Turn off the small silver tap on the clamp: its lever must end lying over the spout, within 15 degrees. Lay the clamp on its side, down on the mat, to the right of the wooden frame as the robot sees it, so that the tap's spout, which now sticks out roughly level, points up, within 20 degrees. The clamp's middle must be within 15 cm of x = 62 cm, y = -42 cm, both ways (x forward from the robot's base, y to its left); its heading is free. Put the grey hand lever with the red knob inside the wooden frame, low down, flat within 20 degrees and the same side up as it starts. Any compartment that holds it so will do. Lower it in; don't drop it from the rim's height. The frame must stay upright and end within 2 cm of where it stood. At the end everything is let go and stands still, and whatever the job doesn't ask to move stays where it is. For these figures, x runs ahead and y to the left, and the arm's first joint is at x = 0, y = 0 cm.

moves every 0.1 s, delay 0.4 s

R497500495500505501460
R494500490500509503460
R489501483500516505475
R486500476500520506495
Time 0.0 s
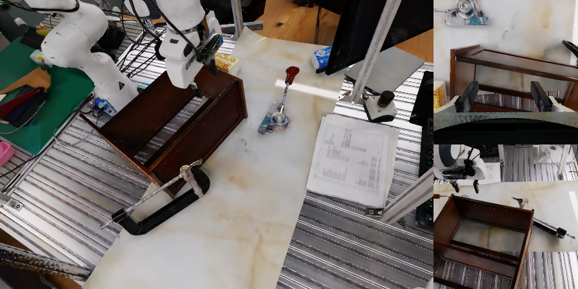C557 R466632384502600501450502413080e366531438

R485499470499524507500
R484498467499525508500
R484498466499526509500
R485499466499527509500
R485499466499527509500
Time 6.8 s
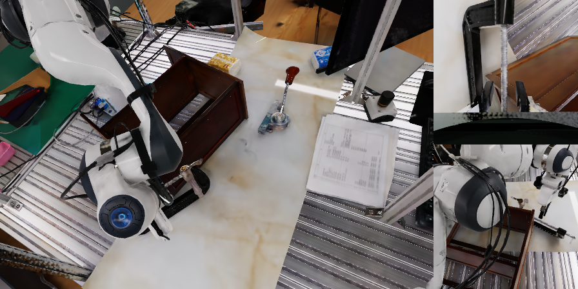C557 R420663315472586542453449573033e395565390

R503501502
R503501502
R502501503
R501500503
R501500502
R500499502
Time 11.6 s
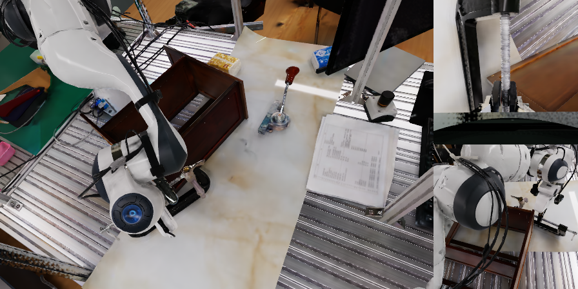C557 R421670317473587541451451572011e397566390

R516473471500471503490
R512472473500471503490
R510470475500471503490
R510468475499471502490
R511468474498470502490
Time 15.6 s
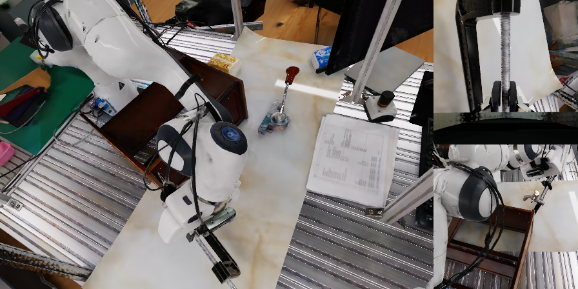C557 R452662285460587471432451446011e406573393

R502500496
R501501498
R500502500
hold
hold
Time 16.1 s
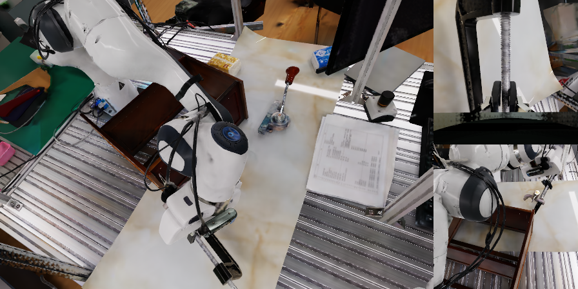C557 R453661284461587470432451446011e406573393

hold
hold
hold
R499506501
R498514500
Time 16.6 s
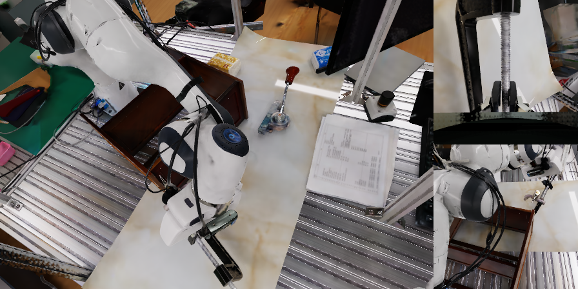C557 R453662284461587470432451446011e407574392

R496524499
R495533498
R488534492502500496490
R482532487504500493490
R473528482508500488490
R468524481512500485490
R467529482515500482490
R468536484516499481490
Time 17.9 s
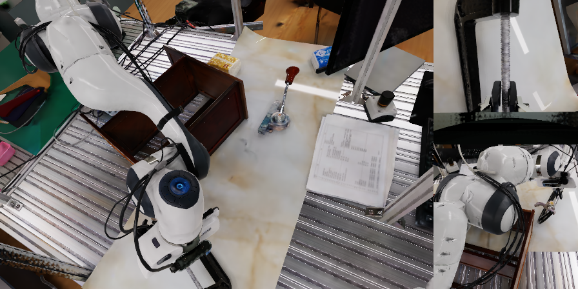C557 R441675273477596482424471442011e398579382

R500551503510499490490
R502551505509500490490
R505547508508500492490
R507545510508500492490
R509543512508500492490
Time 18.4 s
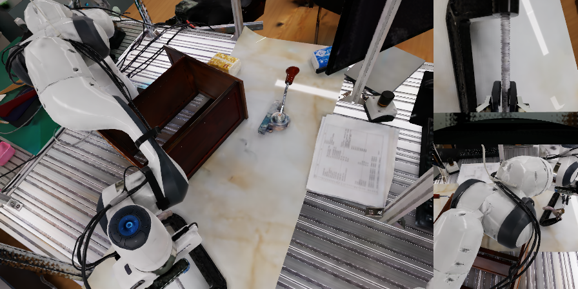C557 R434681268491599492421488439011e390582375

R511542513509500491490
R511542513509501491490
R511542514509501491490
R511538514508501493490
R512535515507501494490
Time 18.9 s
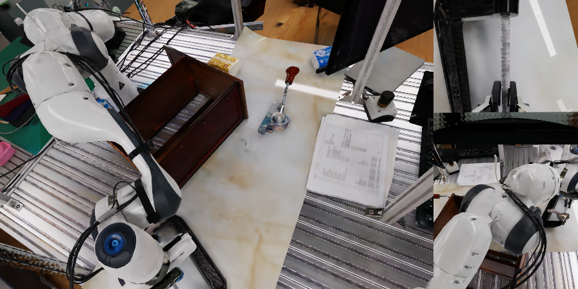C557 R431686266496600496421494438011e387587372

R513531515506501495490
R513529516506500495490
R513528515506500495490
R512527515506501495490
R510524513505501496515
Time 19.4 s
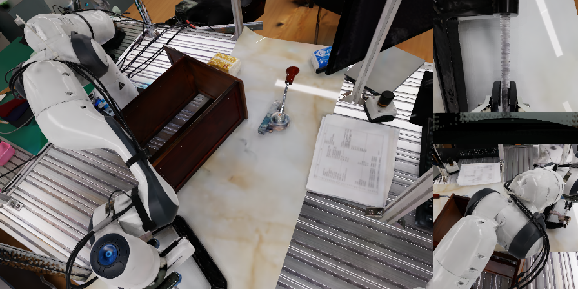C557 R431690265500600499421499438011e386590370

R506517509503500497515
R503508504501500498511
R498505501
R497504500
R497504500
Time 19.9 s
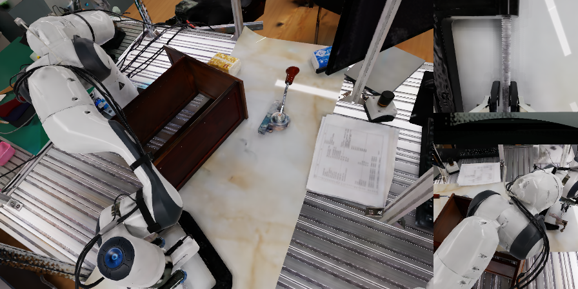C557 R434695269503600503421504439019e386593370

R497504500
R497504500
R498503500
R498502500
hold
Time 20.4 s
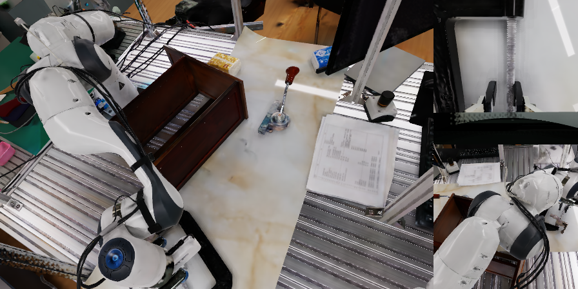C557 R434696269505600504421506439025e386594370

R498499501
R498499501
R499499502
R499498502
R499498502
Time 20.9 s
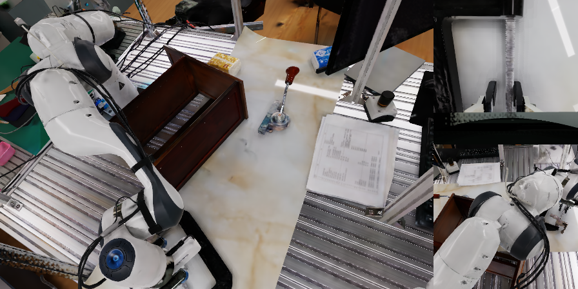C557 R434697269505600504421506439025e386594370

R499498501
R499497501
R499497501
R499497501
R499498501
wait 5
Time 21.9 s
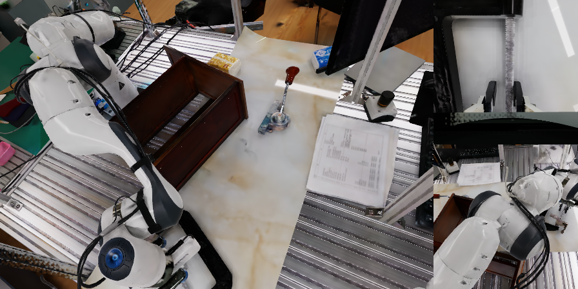C557 R434697269505600504421506439025e386593370

R499488499499500499500
R498475499498501497500
R491460503496501494500
R483449508495502491500
R471447520494502488474
R461448530494502487474
R458457537495502488489
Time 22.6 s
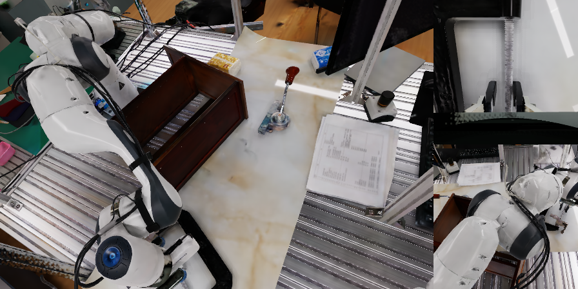C557 R434694268506600502421506439025e385590371

R460465541495502489500
R467473538496502490500
R472483539495502490500
R474489540495502491500
R474493540495502491500
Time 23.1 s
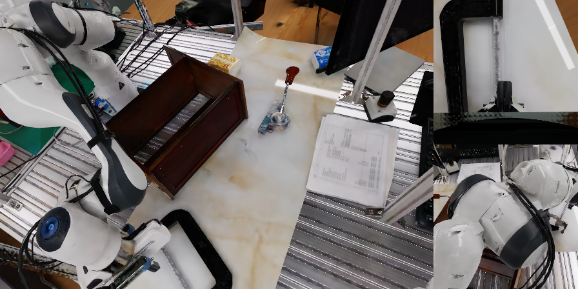C557 R422676271519598492421511440000e374568378

R473497542495502492500
R473498541495501492500
R474499539496501493500
R475505536497501495500
R477511533497502496500
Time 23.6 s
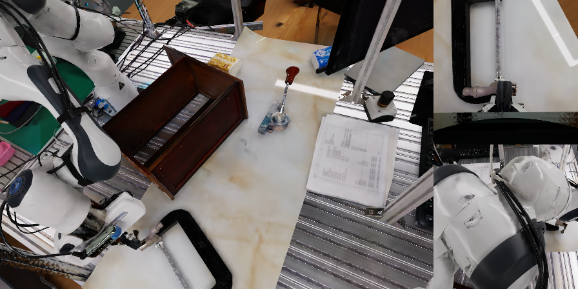C557 R410671285530594486421516440000e364553388

R482513526498502497500
R486519522
R488524519
R494517510
R500521501
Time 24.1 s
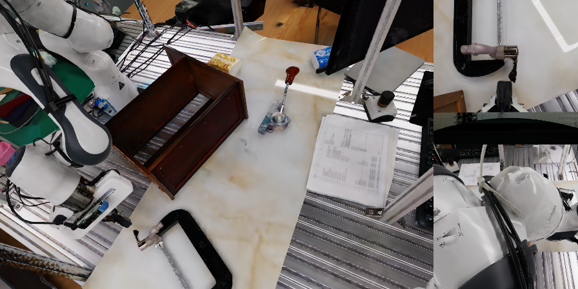C557 R399676300536592483422519440000e357546395

R506526492499501498500
R511529485498501497500
R515531480499502497500
R518526474499502496500
R520520468499502496500
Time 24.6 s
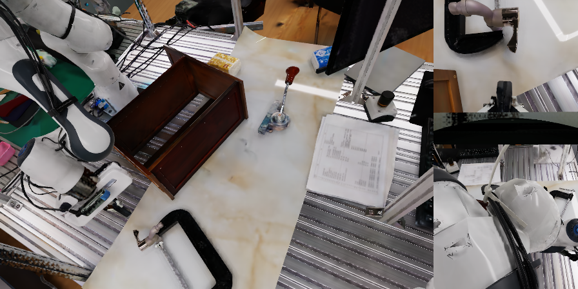C557 R393684310535592483422518440000e354547395

R521513464498501497500
R521509464498501498500
R519506466
R517505469
R514504474
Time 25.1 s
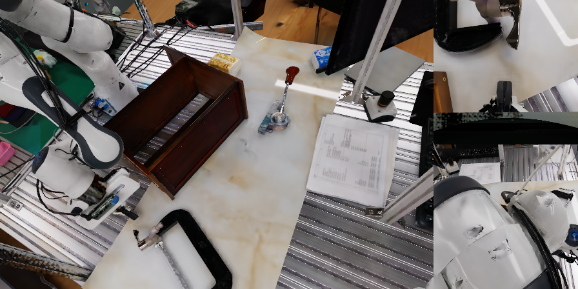C557 R396693309535592483422519440000e353552388

R510504478
R508504481501503498500
R507504483501503498500
R508499483501503498500
R509494483501502498500
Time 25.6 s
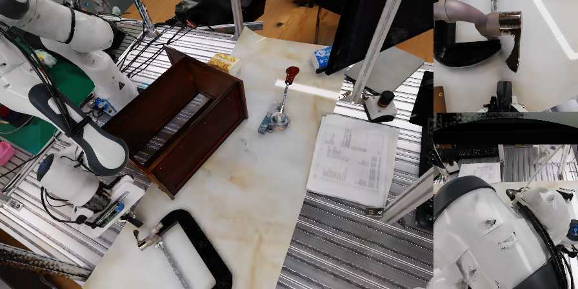C557 R399694303536592482423518439000e356555385

R509488483
R508482485
R506477486
R506471487
R506467486
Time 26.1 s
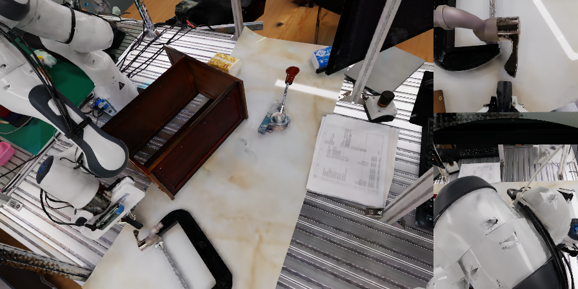C557 R400693302536591482422519440000e356555385

R507464485
R510464481
R513463476
R515469472
R516476472
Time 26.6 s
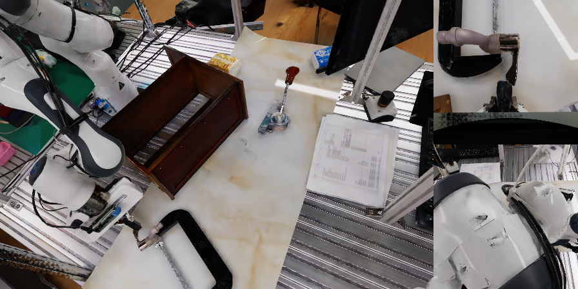C557 R401688300537591482423520440000e357553387

R515483474
R513488477
R511491479
R511493480
R511494479
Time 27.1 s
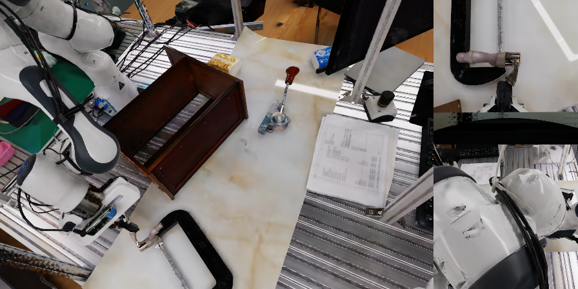C557 R404679295537591482423519440000e360550390

R511495479
R511496479
R509497481
R508498483
R507498485
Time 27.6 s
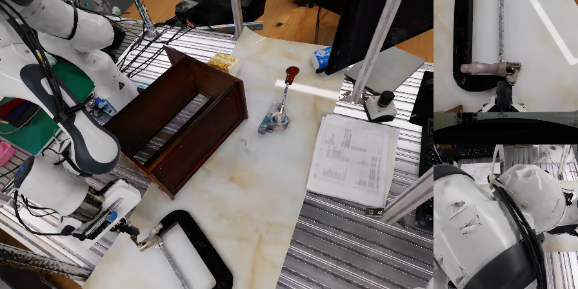C557 R407676292536591482423519440000e361550390

R506498486
R505499487
R504499490
R502500494
R501500497
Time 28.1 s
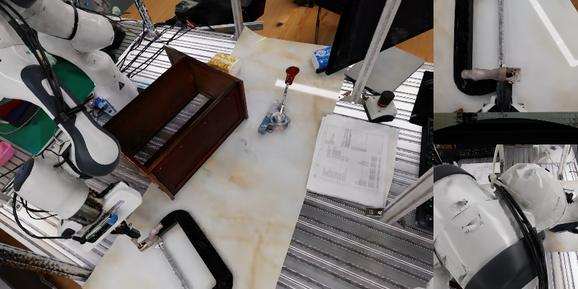C557 R408676290536591482422519440000e362551389

hold
hold
hold
hold
R498491505
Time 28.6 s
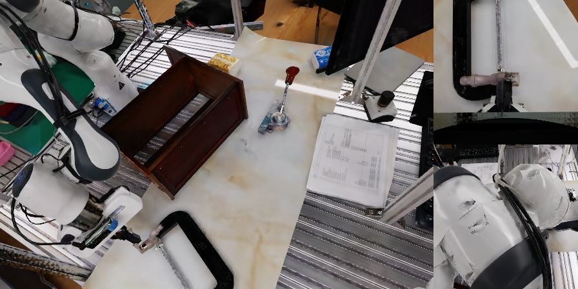C557 R409676287537591482422520441000e362552388

R495484509
R496473514500501501500
R498463519
R510460524502503504540
R521462527504504506540
R520472528504503506540
R525481526504503506523
R525487523505504507509
R528489520506505507500
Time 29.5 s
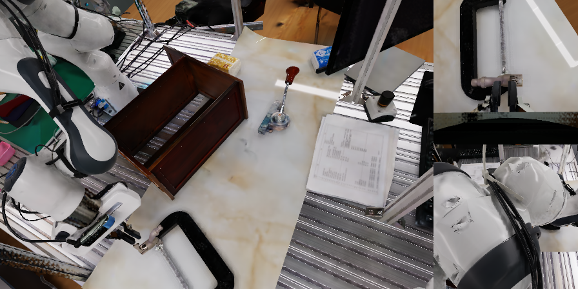C557 R412668288536591481421519442021e363550392

R522490514505504506500
R525488512504504505500
R526488511504504506500
R531488511505504506500
R524491509504503505500
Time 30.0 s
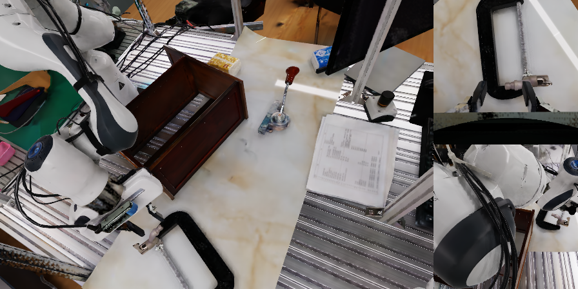C557 R426661294528595485417516447054e370547397

R525494512504503505500
R526498516504504505500
R529500520505504505500
R531502526504503505500
R529504531504502504500
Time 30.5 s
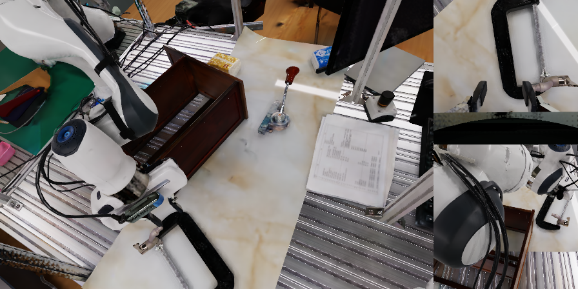C557 R439656298521597487414513451054e377547399

R526505533503502504500
R515505526503502503500
R513505527503502503500
R513506530503502504500
R516507535503502504500
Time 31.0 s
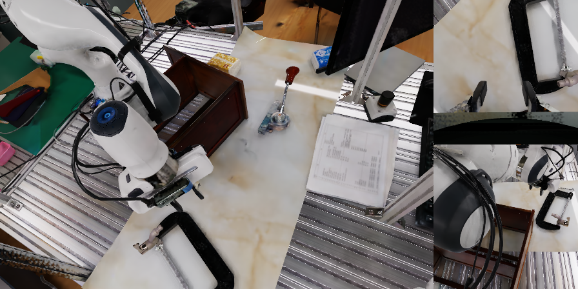C557 R453656307516598490411510455054e382547401

R513506531502501503500
R514507533502501503500
R513507535502502503500
R514508539503502504500
R510507533502501504500
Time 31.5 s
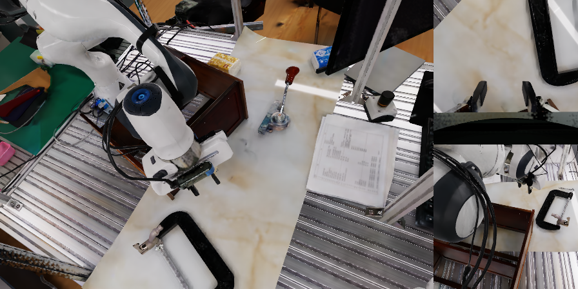C557 R463657317513599492410509458054e386547404

R511507534502501503500
R512507535502502503500
R514508538503502504500
R510507533503501504500
R512507533503501503500
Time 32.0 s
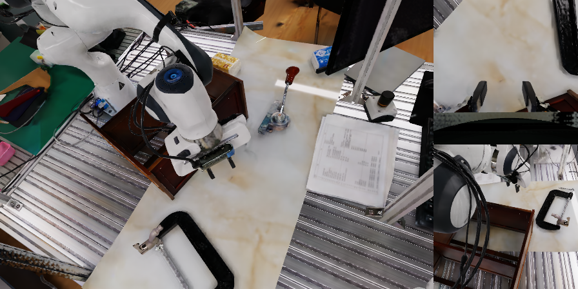C557 R473658329510599494409507459054e390548407

R514506533503501503500
R518506536503502503500
R515505530502501503500
R518505530502501503500
R519506531503501503500
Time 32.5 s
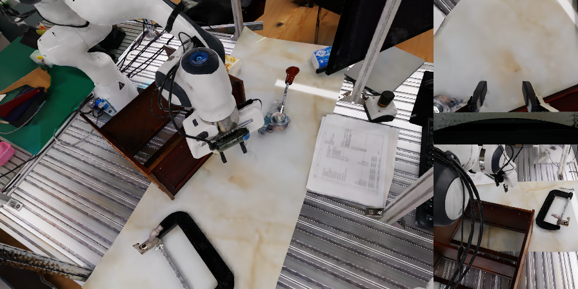C557 R482660341507600496408505461054e393548410

R522507534503502504500
R517506527503501503500
R519507528502501503500
R520508529502501503500
R522510533503501503500
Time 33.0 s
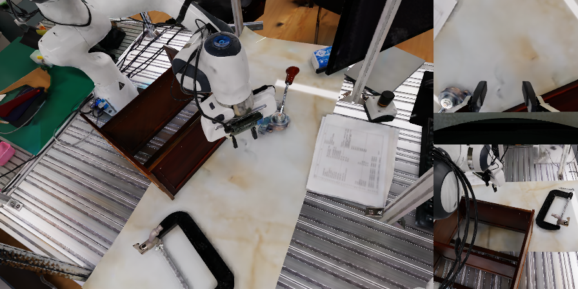C557 R490661353505600497407503463054e397549412

R516508525503501503500
R517511525502500502500
R518514526
R519515528502500502500
R522519531
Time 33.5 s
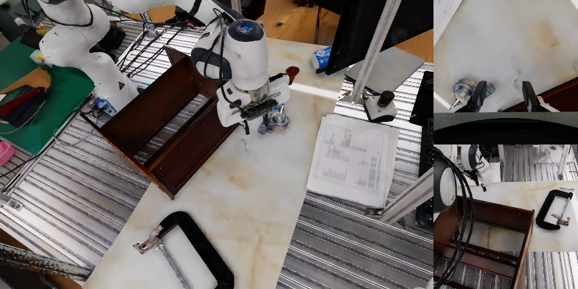C557 R499664365502600499406502465054e402552414

R523522532
R521521528
R519521526
R518518522
R515516519
